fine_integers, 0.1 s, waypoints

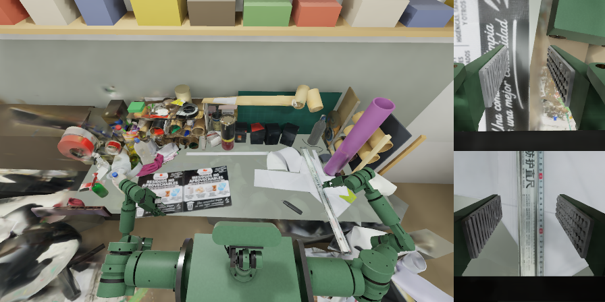R 507 -546 114, 32 3 -95, 10 -99 0, 54. L 342 437 59, 4 -25 -97, -99 -17 0, 40. Camera -90 38 1190, 62 3 -79, 4 -100 -1
50716,-54642,11428,-30785,-1606,-5148,5401,34176,43657,5942,22673,-19105,2859,3978

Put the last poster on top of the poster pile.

50760,-54595,11389,-30785,-1723,-5123,5628,34449,43467,3725,22695,-19167,2884,4020
